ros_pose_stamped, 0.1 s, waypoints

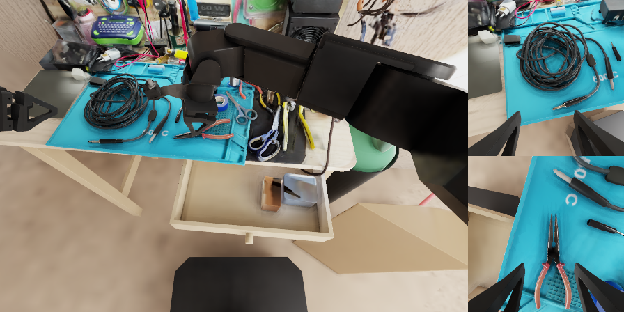R 542 119 71, -7 27 -96, 98 22 -1, 57. L 519 421 146, 64 -20 -74, -30 -95 -1, 59. Base. Camera 220 24 464, 50 0 -87, 0 -100 0
right_pose: {position: {x: 0.5424, y: 0.1187, z: 0.0711}, orientation: {x: -0.619, y: -0.773, z: -0.082, w: 0.112}}
right_gripper: {position: 0.0567}
left_pose: {position: {x: 0.5190, y: 0.4214, z: 0.1464}, orientation: {x: 0.921, y: -0.143, z: 0.358, w: 0.053}}
left_gripper: {position: 0.0594}
base: {forward: 0.0000, left: 0.0000, turn_left: 0.000}

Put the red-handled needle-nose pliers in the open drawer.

right_pose: {position: {x: 0.5470, y: 0.1154, z: 0.0720}, orientation: {x: -0.619, y: -0.773, z: -0.082, w: 0.112}}
right_gripper: {position: 0.0583}
left_pose: {position: {x: 0.5190, y: 0.4214, z: 0.1465}, orientation: {x: 0.920, y: -0.143, z: 0.361, w: 0.054}}
left_gripper: {position: 0.0597}
